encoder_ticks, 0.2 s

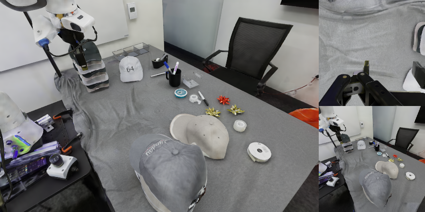R joints -1 -35 -13 -154 9 117 -8, 343 -28 330, 1 28 -96, 16 95 28, 69. Camera 265 -715 617, 40 63 -67, 81 -58 -6
2041,1649,1896,300,2151,3377,1960,69

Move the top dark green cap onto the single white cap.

2128,1631,1935,293,2177,3412,1891,69
